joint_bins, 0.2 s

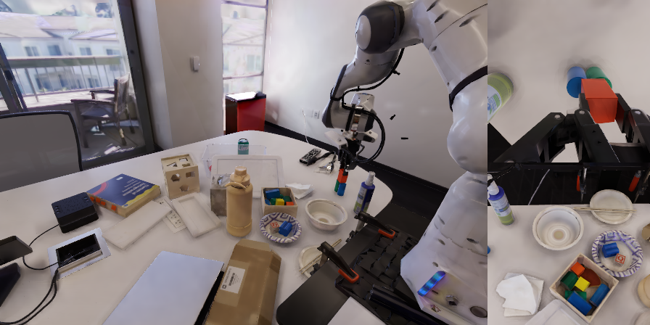R joints -22 48 -22 -109 34 150 55, 425 -426 114, 1 2 -100, 83 -56 -1, 29. Camera 38 530 647, 65 -59 -48, -66 -75 2

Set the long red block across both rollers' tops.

128 128 128 128 128 128 128 0
